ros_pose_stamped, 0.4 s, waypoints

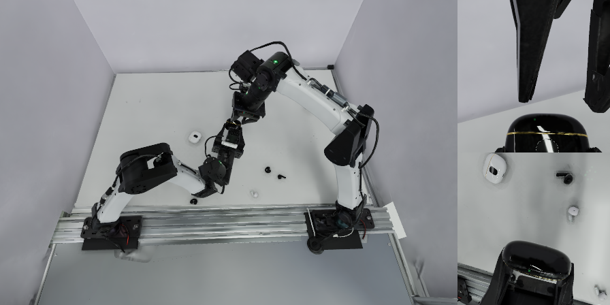R 286 -48 239, 4 38 -92, -3 -92 -38, 36. L 285 -27 184, 96 -24 17, -20 -95 -22, 54. Camera -197 -12 876, 49 0 -87, -3 -100 -2
right_pose: {position: {x: 0.2862, y: -0.0478, z: 0.2388}, orientation: {x: -0.980, y: 0.019, z: -0.017, w: 0.196}}
right_gripper: {position: 0.0365}
left_pose: {position: {x: 0.2850, y: -0.0271, z: 0.1843}, orientation: {x: 0.627, y: -0.150, z: 0.764, w: 0.009}}
left_gripper: {position: 0.0541}

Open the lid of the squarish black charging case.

right_pose: {position: {x: 0.2903, y: -0.0475, z: 0.2352}, orientation: {x: -0.981, y: 0.028, z: -0.025, w: 0.191}}
right_gripper: {position: 0.0360}
left_pose: {position: {x: 0.2843, y: -0.0292, z: 0.1837}, orientation: {x: 0.631, y: -0.156, z: 0.760, w: 0.015}}
left_gripper: {position: 0.0428}
